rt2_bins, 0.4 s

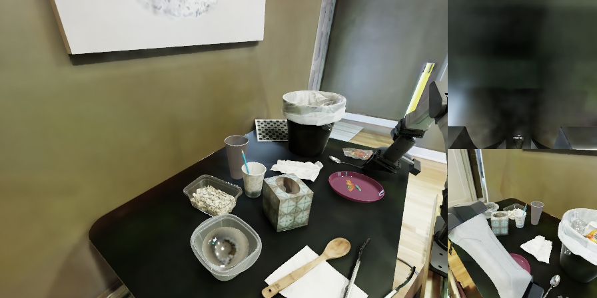R 265 -413 14, 35 5 -93, -10 99 1, 33. Camera 138 604 546, 62 -63 -46, -72 -69 -3

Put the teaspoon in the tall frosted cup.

0 128 127 128 128 129 129 255
